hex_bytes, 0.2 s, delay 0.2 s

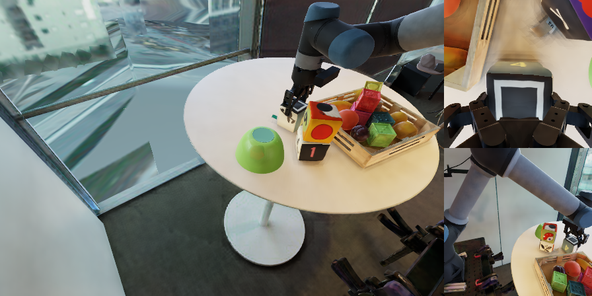R 249 436 606, 0 100 0, -75 0 -66, 67. Camera 501, 0 72 69, 100 0 0

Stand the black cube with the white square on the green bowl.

8027FE795800800800AD7
